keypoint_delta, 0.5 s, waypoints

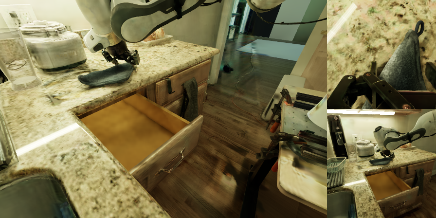R -162 251 659, 8 85 53, 98 2 -19, 74. Camera 261, 0 59 81, 100 0 0

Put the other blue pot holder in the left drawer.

R495501498542500491444500510
